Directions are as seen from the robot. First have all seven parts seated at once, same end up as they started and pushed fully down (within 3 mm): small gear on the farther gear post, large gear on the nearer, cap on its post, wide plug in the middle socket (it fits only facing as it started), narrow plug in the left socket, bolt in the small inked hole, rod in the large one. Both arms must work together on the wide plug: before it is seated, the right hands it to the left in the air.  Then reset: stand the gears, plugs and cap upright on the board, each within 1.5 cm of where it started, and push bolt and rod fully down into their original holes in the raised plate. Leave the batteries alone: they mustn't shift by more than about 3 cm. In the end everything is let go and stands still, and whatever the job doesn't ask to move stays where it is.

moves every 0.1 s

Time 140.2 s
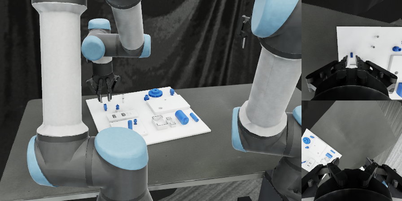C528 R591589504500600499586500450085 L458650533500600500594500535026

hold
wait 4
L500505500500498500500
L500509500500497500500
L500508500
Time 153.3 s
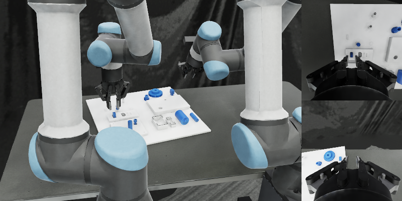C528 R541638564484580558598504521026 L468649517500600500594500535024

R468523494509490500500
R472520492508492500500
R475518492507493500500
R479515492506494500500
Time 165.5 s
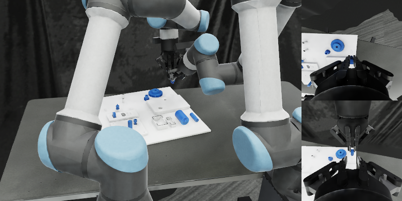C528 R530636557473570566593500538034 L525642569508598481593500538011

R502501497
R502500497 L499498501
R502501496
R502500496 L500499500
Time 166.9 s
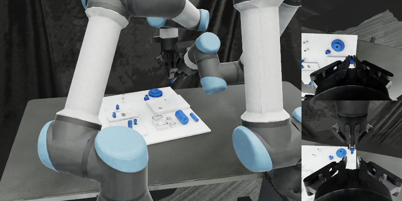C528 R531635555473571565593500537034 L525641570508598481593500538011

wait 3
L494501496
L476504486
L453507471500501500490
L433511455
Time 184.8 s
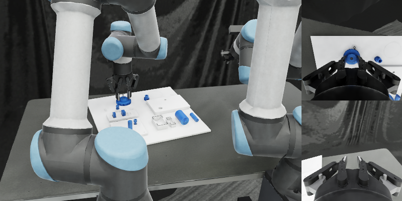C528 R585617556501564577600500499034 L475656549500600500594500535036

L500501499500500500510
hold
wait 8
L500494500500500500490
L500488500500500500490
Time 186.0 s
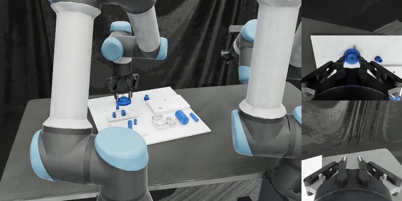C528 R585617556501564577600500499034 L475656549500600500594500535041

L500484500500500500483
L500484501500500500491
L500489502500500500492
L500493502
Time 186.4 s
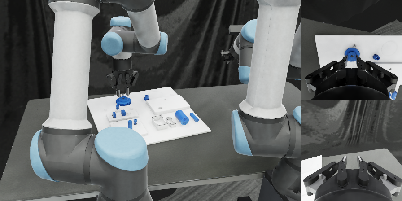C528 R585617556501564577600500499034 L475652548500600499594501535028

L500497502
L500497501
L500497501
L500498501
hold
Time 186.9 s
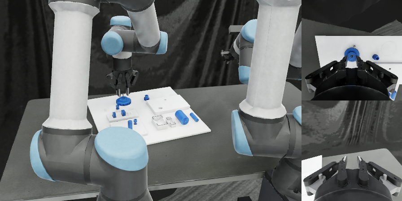C528 R585617556501564577600500499034 L475651549500600499594500535028

hold
L524498509
L570496521
L590496524
L560499514
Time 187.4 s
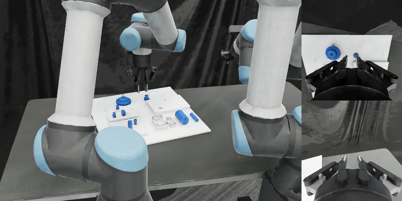C528 R585617556501564577600500499034 L496650555500600500594500535028

L519501503
L500502499
L500502499
L500502499
L500502499
L500502499
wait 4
L500505500
L500509500
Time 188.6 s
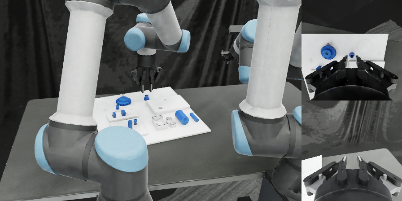C528 R585617556501564577600500499034 L498651555500600499594500535028

L500508500
L500507500
L501508500
L501508500
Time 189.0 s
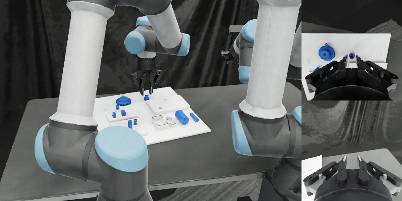C528 R585617556501564577600500499034 L498654555500600499594500535028

L501507500
L500505500
L500506500
L500505500
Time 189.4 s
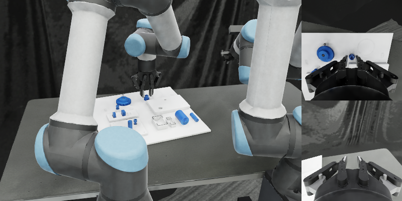C528 R585617556501564577600500499034 L499656555500600499594500535028

L500503500501500500493
L500501500501500500493
L500500500500500500493
hold
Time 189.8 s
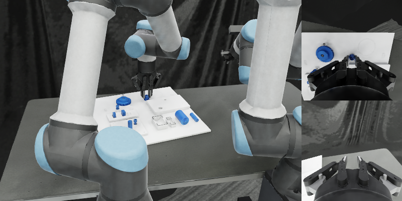C528 R585617556501564577600500499034 L498657555500600499594500535021

hold
hold
L500499501501500500479
L500499501500500500479
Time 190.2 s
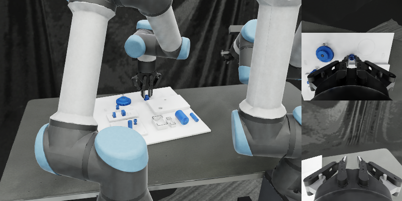C528 R585617556501564577600500499034 L499657555500600500594500535017

L500499501500500500480
L500499500500500500486
L500500500500500500486
L500500500500500500486
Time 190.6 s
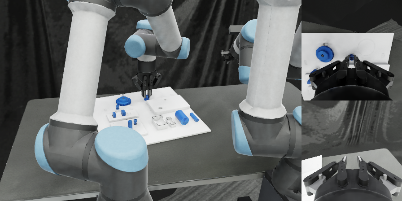C528 R585617556501564577600500499034 L499656555500600500594500535014

hold
hold
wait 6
L500494500
L500489500
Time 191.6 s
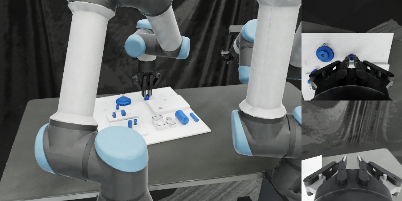C528 R585617556501564577600500499034 L499656555500600500594500535014

L500485500
L500485501
L500490501
L500494501
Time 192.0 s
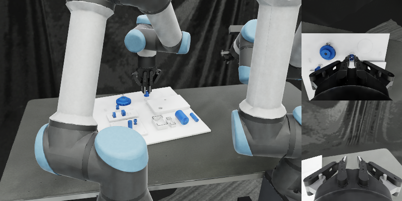C528 R585617556501564577600500499034 L499652555500600499594501535014

L500498501
L500498501
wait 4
L475499505
L427498512
L407498513
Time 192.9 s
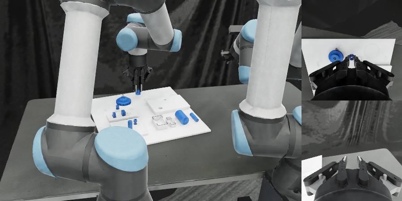C528 R585617556501564577600500499034 L484651558500600500594500535014

L437500507
L480502501
L499503499
L500503499
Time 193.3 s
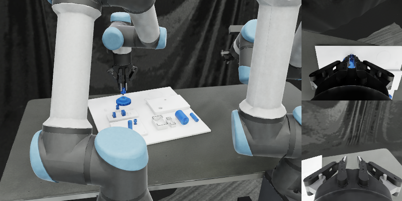C528 R585617556501564577600500499034 L474650559500600500594500535014

L500502499
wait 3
L500502500
L500503500
L500503500
L500502500
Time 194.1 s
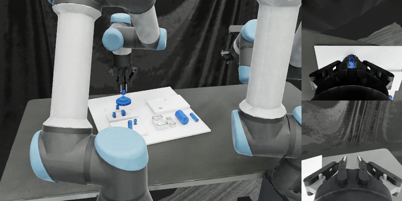C528 R585617556501564577600500499034 L474651559500600500594500535014

L500502500
L500503500
L500503500
L500503500
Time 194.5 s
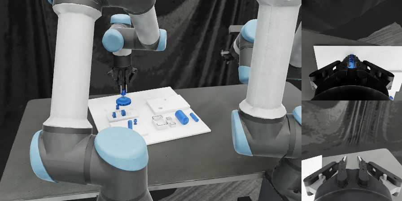C528 R585617556501564577600500499034 L474652559500600500594500535014

L500502500
L500502500
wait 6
L500502500
L500503500
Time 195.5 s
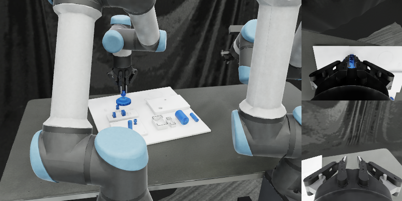C528 R585617556501564577600500499034 L474653559500600500594500535014

L500504500
L500504500
L500505500
L500505500
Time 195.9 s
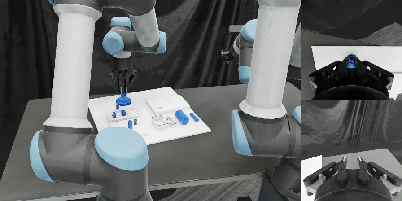C528 R585617556501564577600500499034 L474655559500600500594500535014

L500505500
L500505500
L500503500
hold
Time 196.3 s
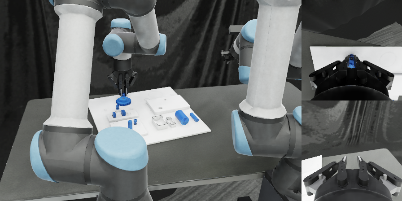C528 R585617556501564577600500499034 L474656559500600500594500535014

L500500500500500500514
L500500500500500500514
L500500500500500500514
L500499500500500500507
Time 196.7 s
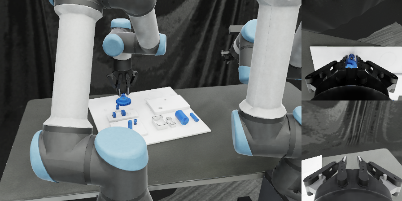C528 R585617556501564577600500499034 L474656559500600500594500535028

hold
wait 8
L500494501
L500489501
L500485501
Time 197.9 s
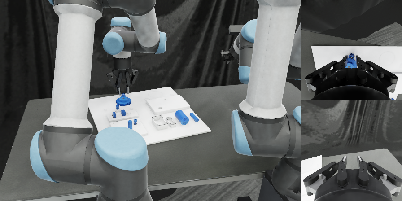C528 R585617556501564577600500499034 L474654559500600499594500535028

L500485500
L500490501
L500495501
hold
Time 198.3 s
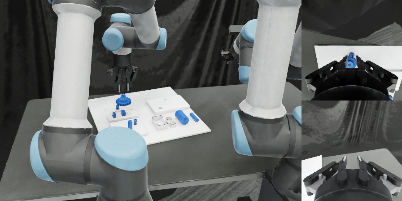C528 R585617556501564577600500499034 L474651559500600499594500535028

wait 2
L499499492
L497496472
L494494447
L492494430
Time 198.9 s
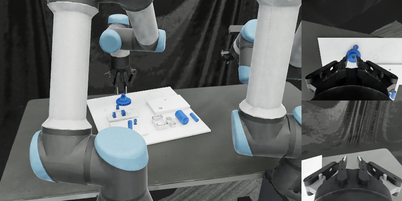C528 R585617556501564577600500499034 L472650546500600499594500535028

L492496430
L494498449
L498499476
L500500494
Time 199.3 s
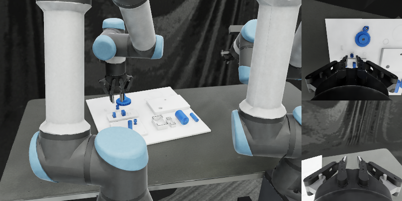C528 R585617556501564577600500499034 L470649530500600500594500535028

hold
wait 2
L501505500
L500509500
L500509500
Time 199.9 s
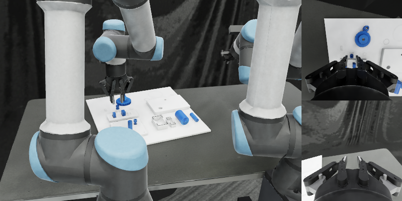C528 R585617556501563577600500499034 L470650530500600500594500535028

L500509499
L500509499
L500510499
L500508499
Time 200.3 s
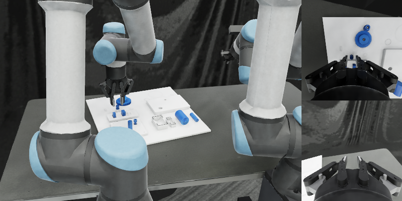C528 R585617556501563577600500499034 L470653530500600500594500535028

L500508499
L500508499
L500508499
L500506499500500500491
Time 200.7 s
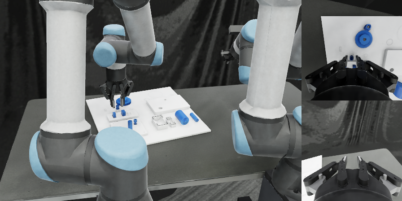C528 R585617556501563577600500499034 L470655530500600500594500535028

L500504499500500500491
L500503499499500500491
L500502499
L500502499
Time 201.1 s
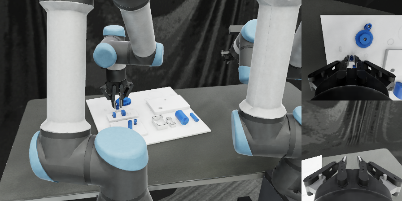C528 R585617556501563577600500499034 L470655530500600500594500535019

hold
L500500500500500500482
L500500500500500500482
L500500500500500500482
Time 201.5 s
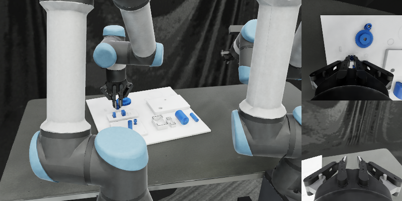C528 R585617556501563577600500499034 L470655530500600500594500535012

L500500500500500500488
L500500500500500500488
L500500500500500500488
L500498500
L500497500
L500494500
L500492501
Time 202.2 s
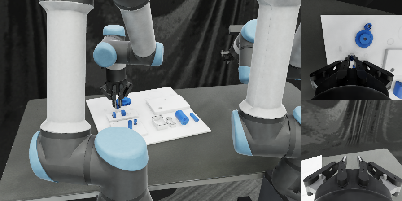C528 R585617556501563577600500499034 L470655530500600499594500535012

L500487501
L500484500
L500487500
L500493501
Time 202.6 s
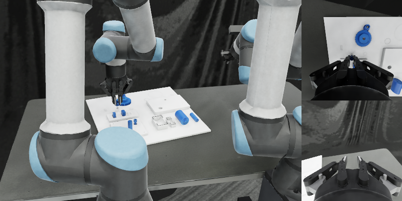C528 R585617556501563577600500499034 L470651530500600499594501535012

L500497502
L500497502
L500497501
L500498501
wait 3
L513506507
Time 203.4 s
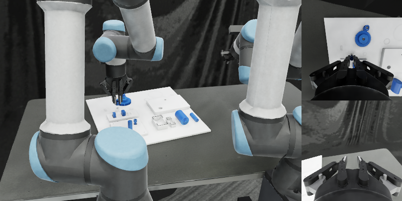C528 R585617556501563577600500499034 L471651530500600500594500535012

L539519517
L550526520
L534518512
L511507503
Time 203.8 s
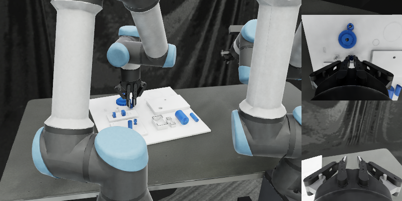C528 R585617556501563577600500499034 L483657535500600500594500535012

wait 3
L500502500
L500503500
L500504500
L500504500
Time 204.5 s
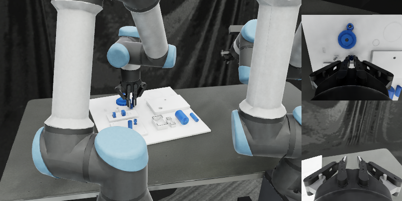C528 R585617556501563577600500499034 L483658536500600500594500535012

L500503499
L500502499
L499501499500500500514
L500501499500500500514
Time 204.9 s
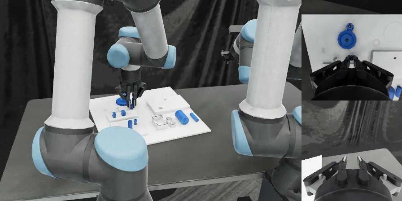C528 R585617556501563577600500499034 L483658536500600500594500535016

L500501499500500500514
L500500499500500500507
L499494499
L499488500
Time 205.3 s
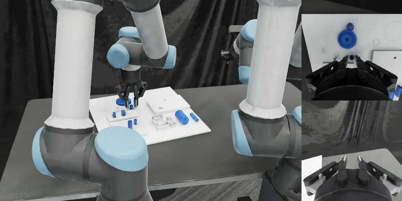C528 R585617556501564577600500499034 L483657535500600500594500535026

L500486500
L500485501
L500484501
L500486501
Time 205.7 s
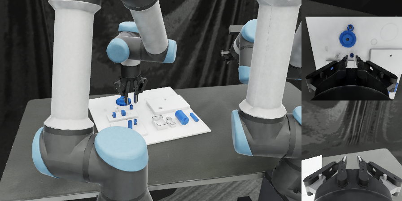C528 R585617556501564577600500499034 L483653535500600500594500535026

L500492501
L500496501
L500497501
L500497501
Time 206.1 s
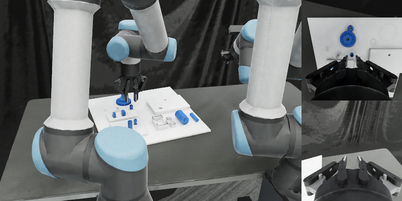C528 R585617556501564577600500499034 L483651535500600500594500535026

L500498501
hold
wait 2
L482498482
L453497447
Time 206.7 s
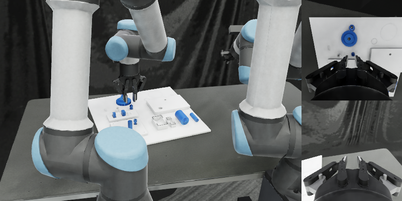C528 R585617556501564577600500499034 L480651531500600500594500534026

L443497432
L464499455
L489500487
hold
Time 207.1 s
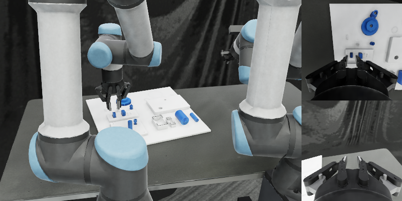C528 R585617556501564577600500499034 L468650517500600500594500535026

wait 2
L500506499
L499510499
L499509499
L500509499
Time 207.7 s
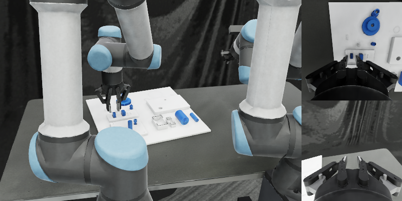C528 R585617556501564577600500499034 L468652518500600501594500535026

L500509499
L500510499
L500508499
L500507498
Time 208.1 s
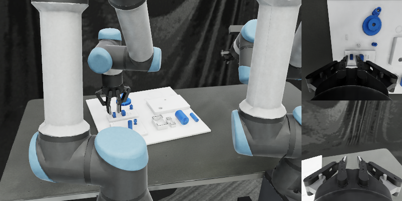C528 R585617556501564577600500499034 L468655518500600501594500535026

L500507498
L500507498
L500506499499500500489
L500504499499500500489
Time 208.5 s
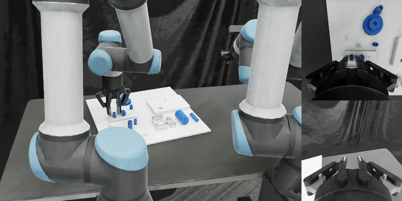C528 R585617556501564577600500499034 L468656518500600500594500535026

L500502499499500500490
L500502498
L500502499
hold
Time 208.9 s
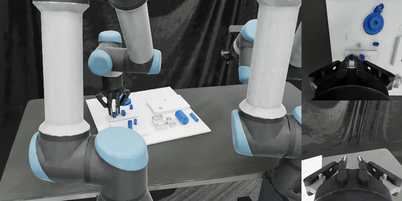C528 R585617556501564577600500499034 L468657517500600500594500535016

L500500500500500500484
L500500499500500500484
L500500499500500500485
L500500500500500500491
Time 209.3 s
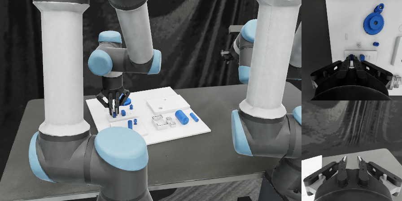C528 R585617556501564577600500499034 L468657517500600500594500535009

L500499500500500500491
L500499500500500500491
L500497500
L500496501
L500494501
L500493501
L500492501
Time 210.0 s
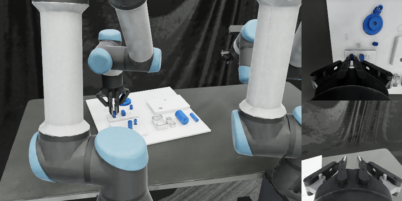C528 R585617556501564577600500499034 L468655517500600499594500535009

L500492501
L500490501
L500487500
L500490501
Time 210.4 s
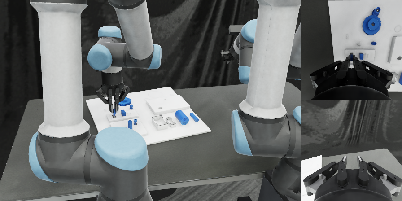C528 R585617556501564577600500499034 L468652517500600499594500535009

L500494501
L500498502
L500498502
L500498502
hold
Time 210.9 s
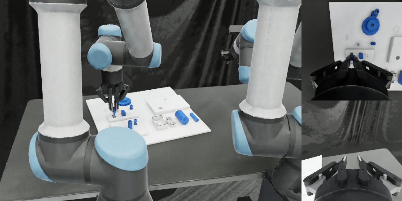C528 R585617556501564577600500499034 L468651517500600500594500535009

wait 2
L490503517500498500491
L470511547500494500491
L460516558500493500491
L473512537500495500491
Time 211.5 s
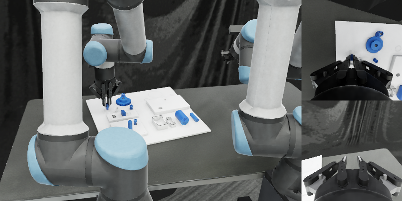C528 R585617556501564577600500499034 L459654532500600500592500540009

L491505510
hold
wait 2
L501502500
L500503500
